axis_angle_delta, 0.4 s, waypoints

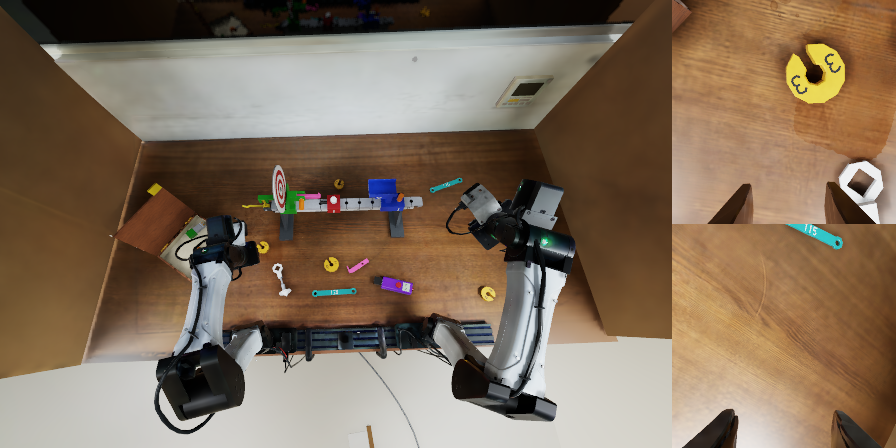R 270 -344 288, 51 -19 -84, 49 -74 46, 38. L 245 289 106, 26 1 -97, 21 -98 5, 29. Camera 40 22 909, 35 0 -94, -3 -100 -1

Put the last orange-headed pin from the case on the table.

right position: 0.0 0.0 0.0; rotation: -0.59 0.78 0.23 0.1; gripper: 3.9
left position: 2.2 11.9 2.4; rotation: -0.02 0.11 0.99 29.9; gripper: 2.9
